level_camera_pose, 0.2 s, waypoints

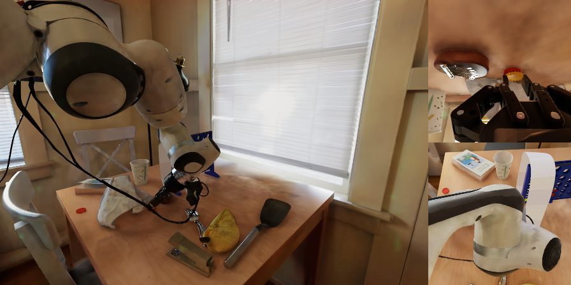R -239 411 723, -70 71 9, -13 0 -99, 30. Camera 434, 0 23 97, 100 0 0
R440603431430571509487500401030

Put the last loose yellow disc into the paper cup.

R440602431429570508488499401000
